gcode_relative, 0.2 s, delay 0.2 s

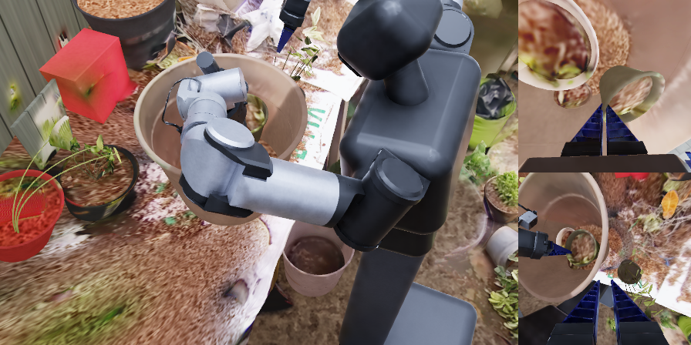R 351 -225 326, 27 38 -88, 29 -91 -30, 22. L 361 -24 210, 3 -39 -92, 53 -77 35, 7. Camera -43 785 1269, 24 -55 -80, -92 -40 -1

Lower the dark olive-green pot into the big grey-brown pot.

T1 G91 G1 X0.0 Y0.0 Z0.0 A0.0 B0.0 C0.0 S22.3
T2 G91 G1 X0.0 Y0.4 Z-4.4 A0.0 B0.0 C0.0 S0.0
